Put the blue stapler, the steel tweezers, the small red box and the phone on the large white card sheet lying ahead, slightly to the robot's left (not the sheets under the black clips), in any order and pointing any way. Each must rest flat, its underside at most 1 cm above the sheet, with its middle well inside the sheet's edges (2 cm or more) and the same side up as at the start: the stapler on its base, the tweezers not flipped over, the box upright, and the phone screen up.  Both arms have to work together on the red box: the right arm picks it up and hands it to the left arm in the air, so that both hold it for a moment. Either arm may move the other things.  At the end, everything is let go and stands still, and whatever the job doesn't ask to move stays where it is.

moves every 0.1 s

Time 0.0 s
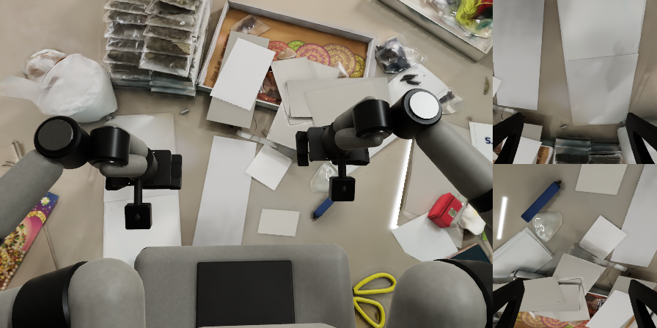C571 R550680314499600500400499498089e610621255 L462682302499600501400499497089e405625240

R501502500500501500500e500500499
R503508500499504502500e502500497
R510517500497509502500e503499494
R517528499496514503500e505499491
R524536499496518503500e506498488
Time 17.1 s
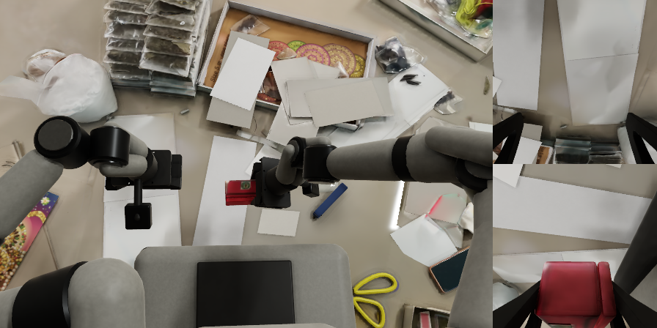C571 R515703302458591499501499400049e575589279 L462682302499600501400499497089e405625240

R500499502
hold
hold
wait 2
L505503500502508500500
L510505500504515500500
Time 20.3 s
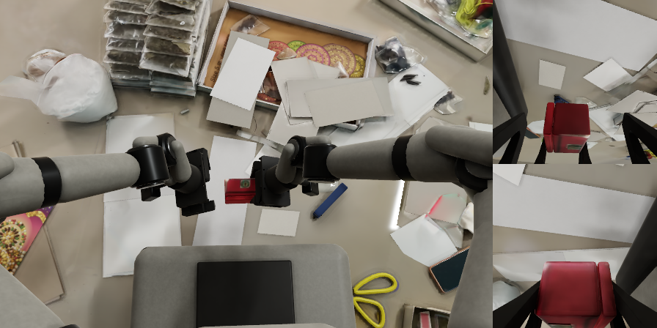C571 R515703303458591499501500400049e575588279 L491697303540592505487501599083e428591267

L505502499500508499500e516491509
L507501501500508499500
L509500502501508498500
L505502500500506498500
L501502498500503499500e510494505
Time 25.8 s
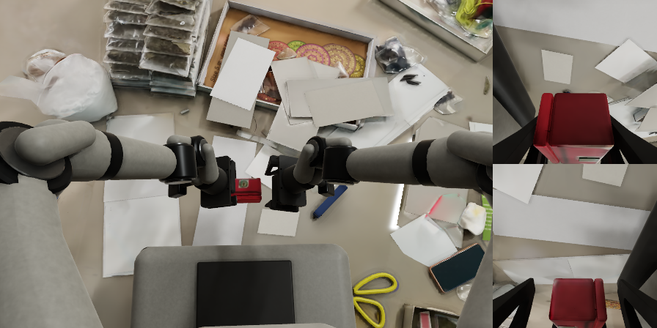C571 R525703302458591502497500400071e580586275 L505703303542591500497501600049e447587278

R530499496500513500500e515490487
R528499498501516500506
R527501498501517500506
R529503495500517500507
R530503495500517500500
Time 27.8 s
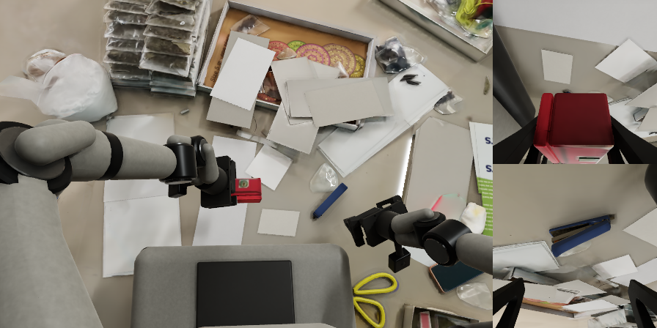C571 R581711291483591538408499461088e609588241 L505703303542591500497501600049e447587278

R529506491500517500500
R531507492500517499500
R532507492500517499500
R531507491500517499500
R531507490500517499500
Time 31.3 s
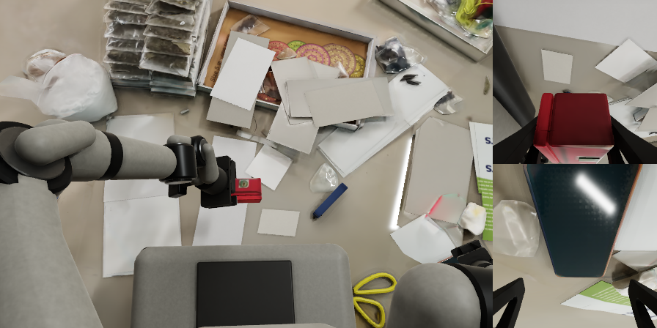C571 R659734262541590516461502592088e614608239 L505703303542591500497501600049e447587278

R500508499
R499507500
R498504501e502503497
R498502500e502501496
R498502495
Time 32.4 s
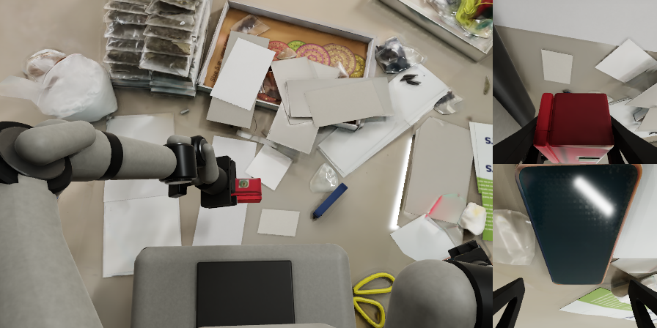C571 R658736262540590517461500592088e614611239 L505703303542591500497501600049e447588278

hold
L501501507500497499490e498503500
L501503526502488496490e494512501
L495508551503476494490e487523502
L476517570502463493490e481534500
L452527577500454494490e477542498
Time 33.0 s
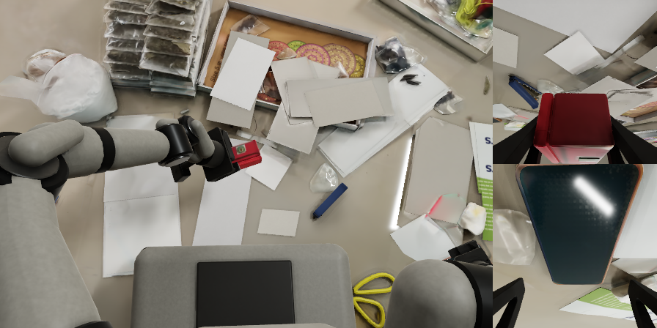C571 R658736262540590517461500592088e614611239 L502705327547585522461498592049e443597278

L423539572498448496490e475546493
L395551555495445498490e475548489
L374561529492446501490e476547485
L367565501490449503490e478542482
L378560478490456504490e482535482
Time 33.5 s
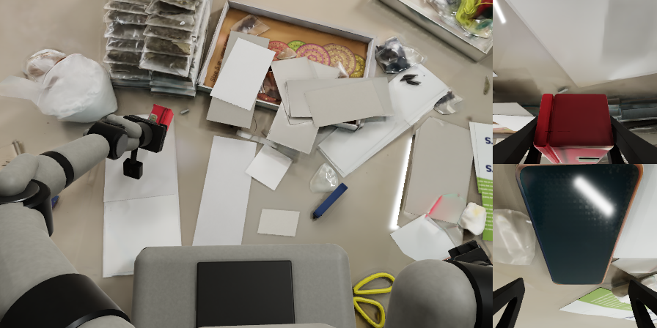C571 R658736262540590517461500592088e614611239 L448728348515587547403504524049e432618273

L403547468491466504490e487526485
L441529475494480503490e492516490
L477512488497492501490e497507496
L498500500
L502498502
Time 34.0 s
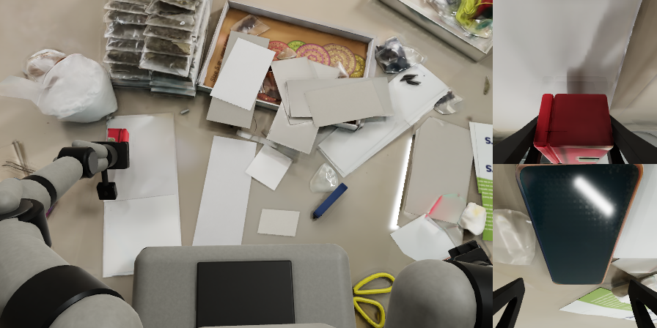C571 R658736262540590517461500592088e614611239 L427739339500591542400501498049e429625269

L502499502
L502499501
L502499501
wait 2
L501504500
L501508500
L502511500
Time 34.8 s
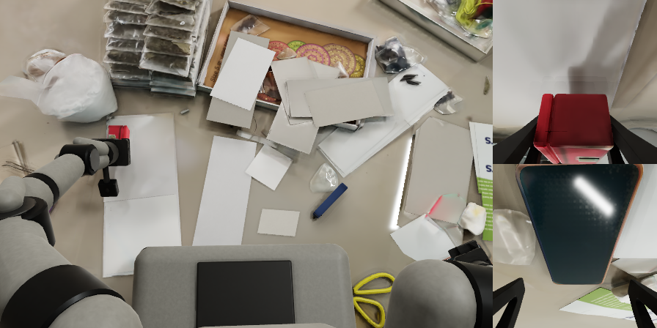C571 R658736262540590517461500592088e614611239 L427739341500590543400501498049e430626270

L501513497
L501512496
L500508498
L500504499500501500520
L500502499500501500520
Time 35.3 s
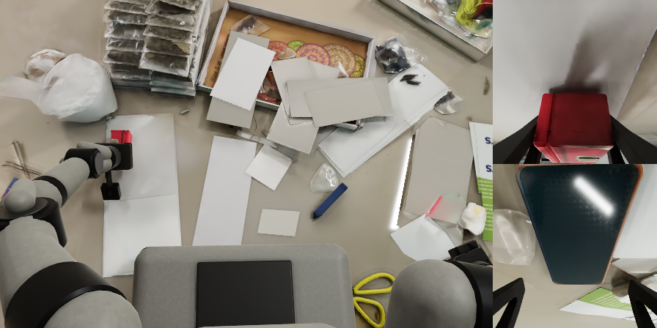C571 R658736262540590517461500592088e614611239 L428743339500591541400501498057e432629270

L499501499500501500518
hold
hold
hold
hold
L500489500
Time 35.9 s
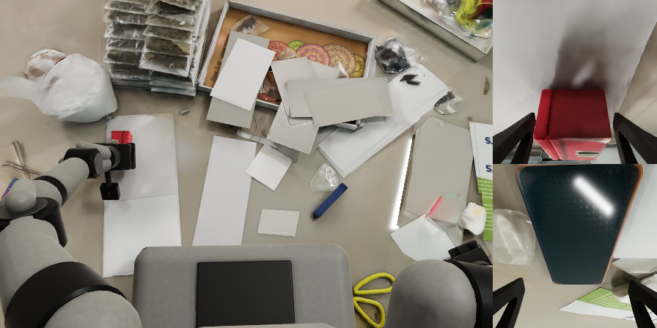C571 R658736262540590517461500592088e614611239 L428743339501591541400501499067e431627270

L500478500
L489461499500499501496
L475449499
L457453494500498503486
L447462490500498502489
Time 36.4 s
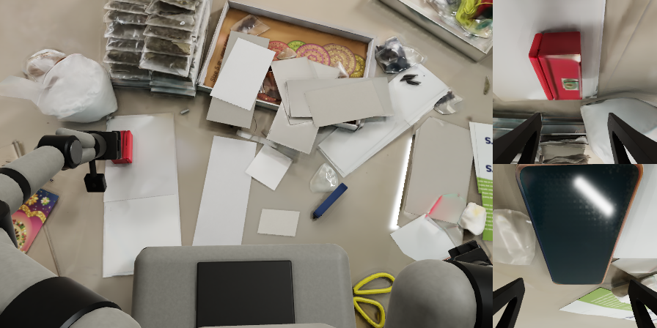C571 R658736262540590517461500592088e614611239 L421723340501590544400502499054e423614266

L456475487499499501483
L467485486498500501489
L487494492498500500494
L495500495
L497501496
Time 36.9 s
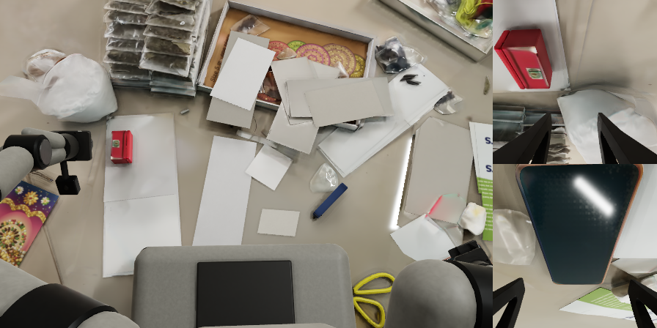C571 R658736262540590517461500592088e614611239 L411718337501591542400501499040e420609263

L496501496
L497501496
L498501497
L498501497
L498500497
L498500498
L498499499
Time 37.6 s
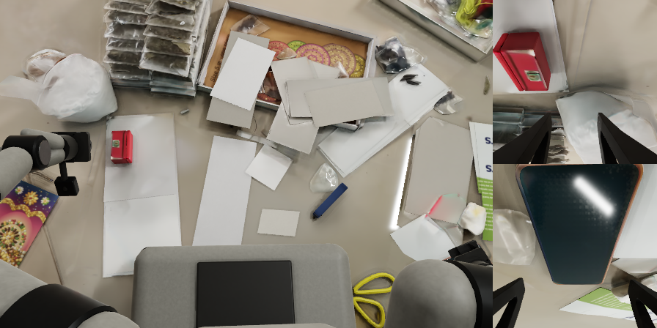C571 R658736262540590517461500592088e614611239 L411719336500591542400501498040e420609262

hold
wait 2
L500501501501499500500e500502500
L498503506502495500500e499506500
L493507512504488500500e498512499
L489509517506482499500e498518499
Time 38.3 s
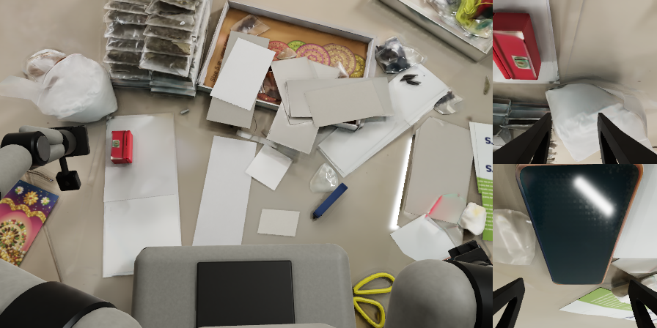C571 R658736262540590517461500592088e614611239 L408718340495589545401501487040e419611262

L483515512506477499500e497522497
L474518508505472499500e497525495
L466520501503469499500e496527493
L461522492501467499500e496528492
L456525481499465499500e496528489
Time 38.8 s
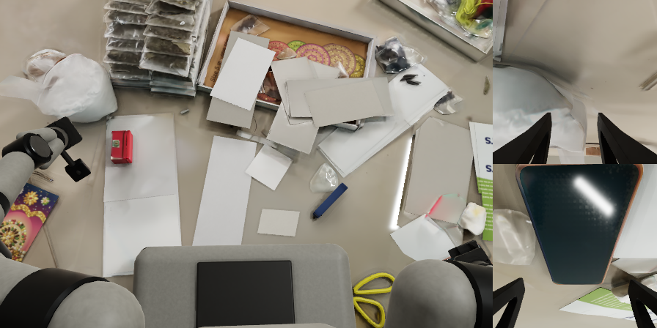C571 R658736262540590517461500592088e614611239 L393725343473586543421506438040e418623260

L455526472497466499500e496527488
L457525466496468499500e497525487
L463523463495471498500e497521487
L469519464495476498500e498517488
L476514470496482499500e498513491
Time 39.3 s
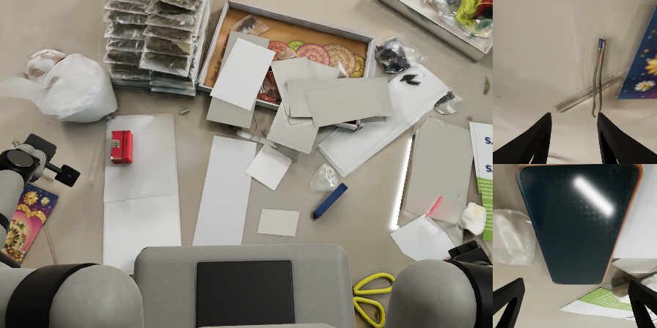C571 R658736262540590517461500592088e614611239 L375735328460590519460502408040e416633254

L484509480497488500500e499508494
L493504491499494500500e500504497
L498501498
hold
L498500500
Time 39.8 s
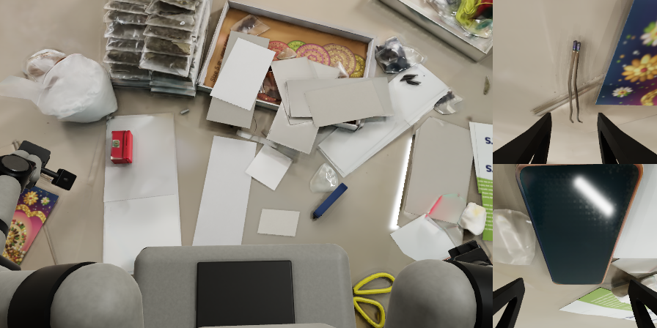C571 R658736262540590517461500592088e614611239 L372736325460590515467501406040e416634253

L498500499
L498500500
hold
hold
hold
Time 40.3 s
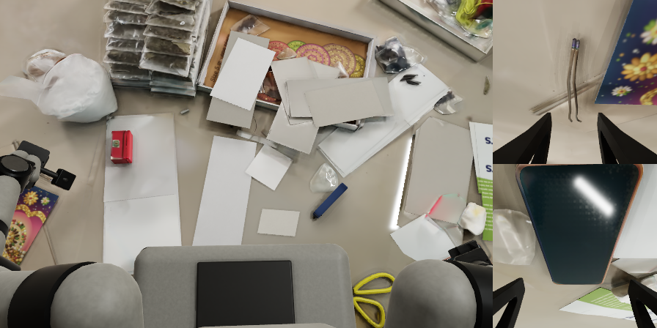C571 R658736262540590517461500592088e614611239 L372736325459590515468501405040e416635253

hold
L498504501500499500495
L496508502500498500495
L499512502
L506514505500500499500
L507514506
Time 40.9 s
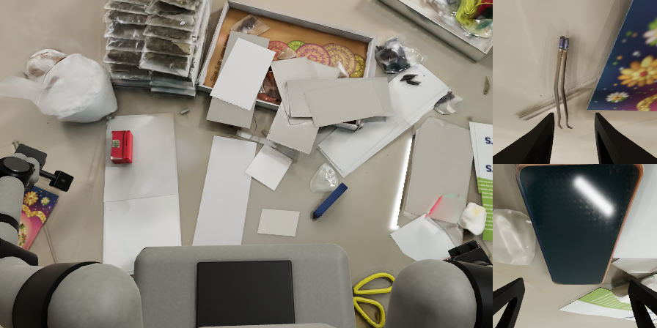C571 R658736262540590517461500592088e614611239 L368741323457589512472499404035e420639257

L507513505
L507512505
L507512505
L509510504
L511509503
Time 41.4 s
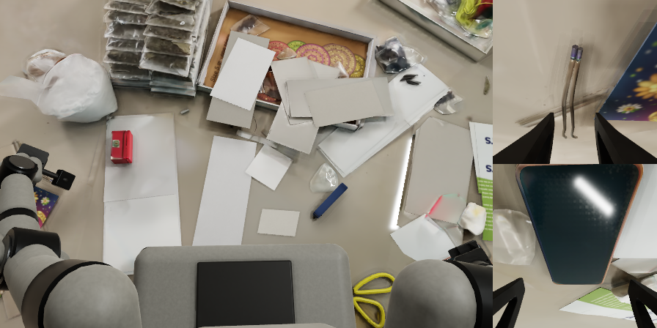C571 R658736262540590517461500592088e614611239 L368744326456589513472500404035e427644261

L509507501500501498466
L505505499500501498466
L505503501500501498481
L505503501500501499489
L507503501500502499489
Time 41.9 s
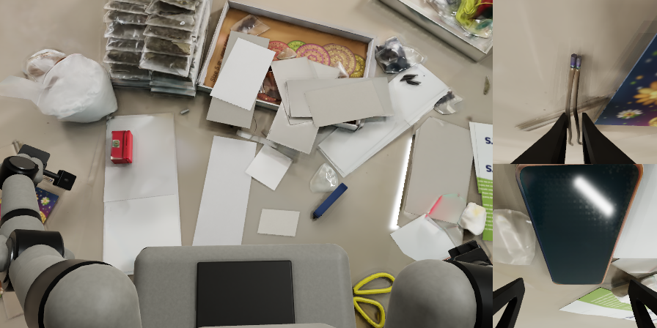C571 R658736262540590517461500592088e614611239 L369745325457589513472500404013e427644261

L506503501500502499489
L503494501
L502493498
L497483499
L503471503
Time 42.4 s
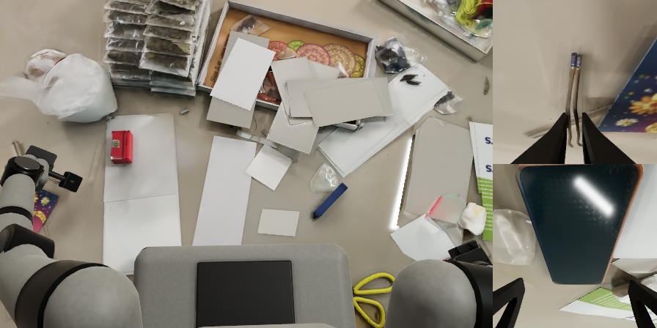C571 R658736262540590517461500592088e614611239 L374744324460591512470500405013e424638261

L513462508
L520457517
L522461515
L519475507
L515483504
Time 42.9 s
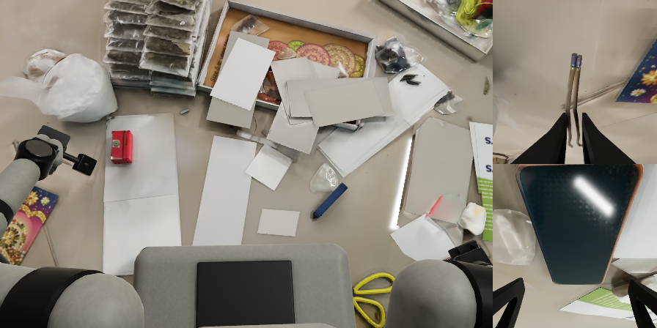C571 R658736262540590517461500592088e614611239 L387728332459590515469502405013e416625257

L504492499
L498496497
L496498497
L495498496
L495499496
L496499497
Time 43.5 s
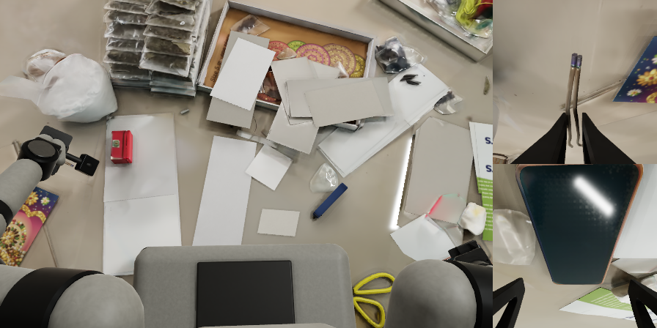C571 R658736262540590517461500592088e614611239 L388728331459590514470501405013e415624256

L497499498
L498499499
hold
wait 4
L504499504500503500490e501500501
L514499514502510501490e503500504
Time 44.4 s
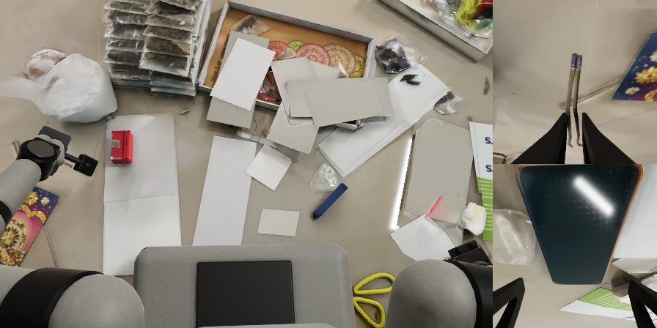C571 R658736262540590517461500592088e614611239 L387727331458590514468500405013e416623257

L529497528504522502490e506499507
L549497539506533501490e509499511
L566496542506540500490e511499514
L575495538504544500490e513498515
L579495530502546500490e514497516
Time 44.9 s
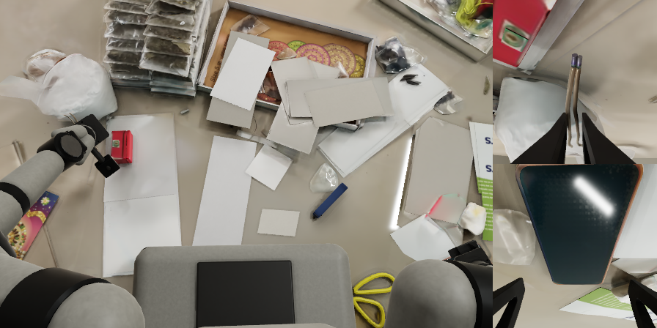C571 R658736262540590517461500592088e614611239 L413726347474586543418504443013e419622262

L580496519500546500490e515496516
L574498507497543500490e514495515
L564499498495539501490e514495514
L550499494495533502490e512495512
L535500493496524502490e510496509
